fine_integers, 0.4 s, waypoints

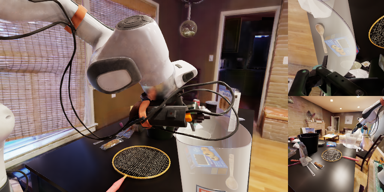R 444 -319 314, 58 3 -81, -28 95 -16, 89. Camera 1 -597 529, 70 68 -22, 70 -72 1
44407,-31860,31414,-4241,24894,-879,8860

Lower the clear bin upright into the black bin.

45081,-31599,30049,-4266,24868,-857,8860
